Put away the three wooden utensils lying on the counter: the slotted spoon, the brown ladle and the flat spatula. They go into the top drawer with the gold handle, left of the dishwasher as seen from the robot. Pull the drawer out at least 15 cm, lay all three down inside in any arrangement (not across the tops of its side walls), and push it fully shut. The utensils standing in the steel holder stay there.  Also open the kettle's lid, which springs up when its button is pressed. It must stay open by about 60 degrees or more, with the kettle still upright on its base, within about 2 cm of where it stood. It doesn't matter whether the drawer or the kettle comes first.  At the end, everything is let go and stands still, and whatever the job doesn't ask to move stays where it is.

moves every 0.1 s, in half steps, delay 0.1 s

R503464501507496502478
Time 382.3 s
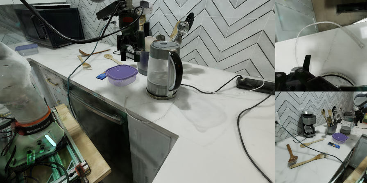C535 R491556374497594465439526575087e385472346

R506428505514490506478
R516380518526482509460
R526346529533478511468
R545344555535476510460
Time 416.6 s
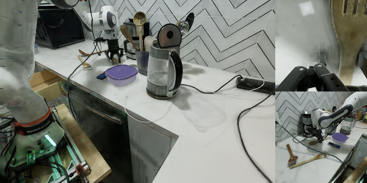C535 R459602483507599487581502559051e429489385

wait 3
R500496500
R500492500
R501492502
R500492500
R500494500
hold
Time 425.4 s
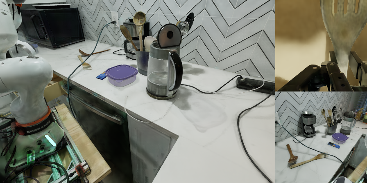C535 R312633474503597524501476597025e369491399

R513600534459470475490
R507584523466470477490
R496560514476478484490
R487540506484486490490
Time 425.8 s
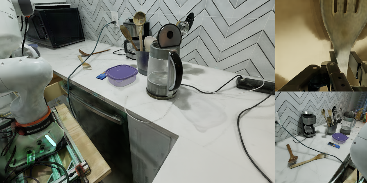C535 R317646478512599507486495599025e366501408

R487524504492492494490
R489516504494494495490
R492512502496496495490
R492512502496496495490
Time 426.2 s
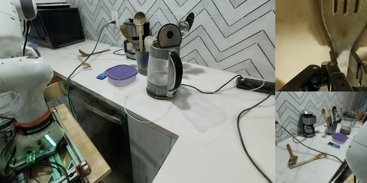C535 R316648478514599504482498598025e365504411

R492512502
R494512502
R496508501
R498504501
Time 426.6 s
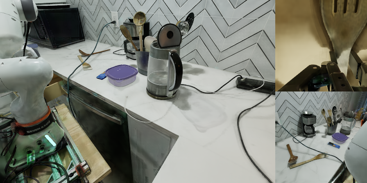C535 R315649478515599502481500598025e365506412

hold
R502496499
R504496501
R504496501
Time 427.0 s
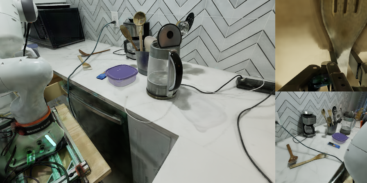C535 R315650478515599502481501598025e364507412

R506496500
R504496501
R504496501
R504496499
R502496499
R502496499
R502496499
R502496499
R502496499
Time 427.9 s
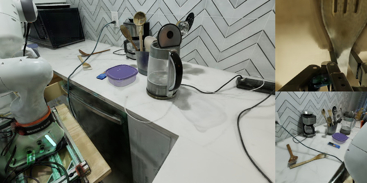C535 R315650479516599503481500598025e364506412

hold
R503500497
R503500497
R503500497
hold
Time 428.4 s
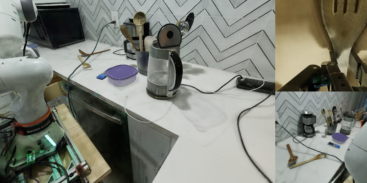C535 R315650479516599503481500598025e364506412

hold
hold
hold
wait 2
R500502500500502500520
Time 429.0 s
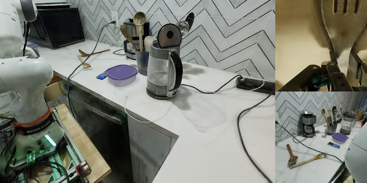C535 R315649478516599503481500598025e364506412

R500502500500502500520
R500502500501502502520
R500502500501502502513
hold
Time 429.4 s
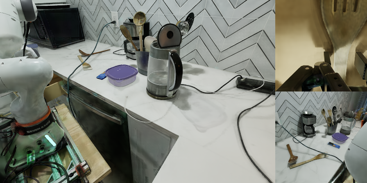C535 R315649478516599503481500598042e364506412

hold
hold
hold
hold
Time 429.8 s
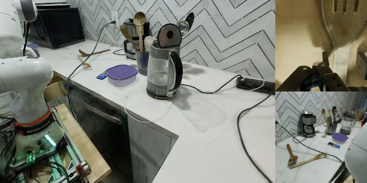C535 R315650478516599503481500598044e364506412

hold
hold
hold
R490466482495490504500
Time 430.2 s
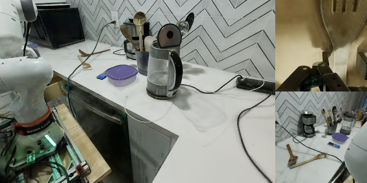C535 R315650478515599503482500598044e365505412

R483432468488482508500
R477392447488470508500
R480364429487464506500
R493344427490460503500
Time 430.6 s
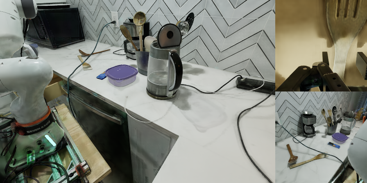C535 R312642476511599502474501597044e367501408

R504332427494460502500
R529328447497462503500
R547326464497466503500
R571334492497470505500
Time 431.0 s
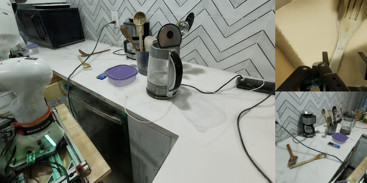C535 R311618469509600505457499590044e373487395

R584340513497474505500
R598358538495478506500
R605372555495480506500
R612394576494484506508
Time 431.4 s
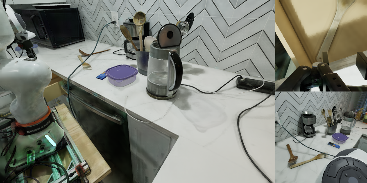C535 R322596473507599508448497586044e379478380

R614412594492488507508
R615432610492490507510
R611448620492492507500
R610466629492492507500
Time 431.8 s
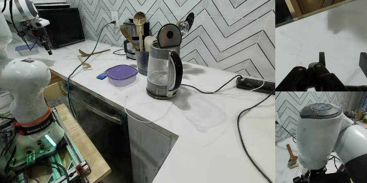C535 R346580488507599510445495583054e384476376

R606482636492492507500
R608500642491492505500
R612512647492494502500
R616526648494492500500
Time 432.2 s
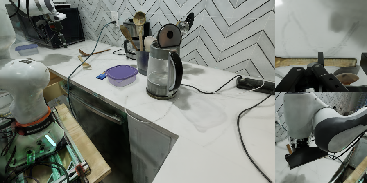C535 R366575505506599511445494583056e388479385

R619536651493492498500
R614548642494492495500
R611556637494492495500
R596564618496490493500
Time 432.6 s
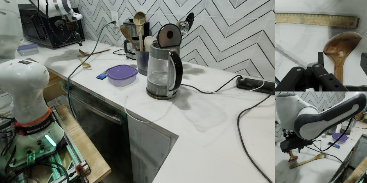C535 R387579524508599511445495584056e393488399

R583566604495490491500
R564562583495490491500
R548556566494492494500
R526538548494492495500
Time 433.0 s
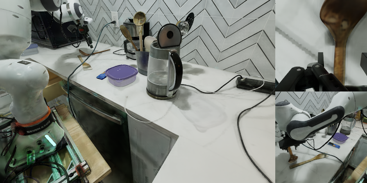C535 R401587536513598512444497583056e396497410

R510522532495492497500
R500510521496492499500
R498504513494492500500
R497504511494492500500
